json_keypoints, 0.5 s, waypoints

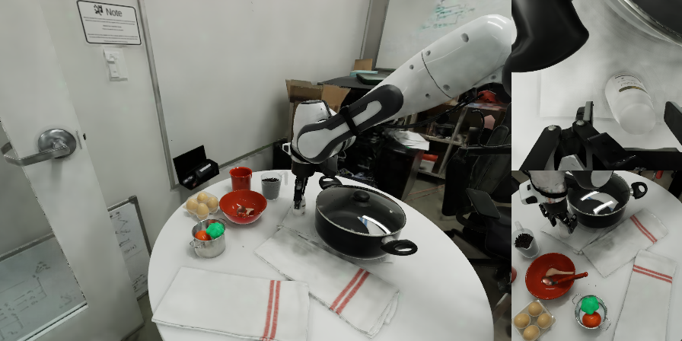R 743 -155 48, 0 0 -100, -30 95 0, 67. Camera 454 509 533, 51 -73 -46, -81 -58 1
{"arm": {"points": [742.9, -155.4, 167.9, 756.6, -196.9, 47.9, 730.2, -113.8, 47.9]}}

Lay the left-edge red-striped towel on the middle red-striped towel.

{"arm": {"points": [738.4, -79.0, 260.8, 751.6, -116.0, 140.6, 724.1, -41.3, 141.0]}}
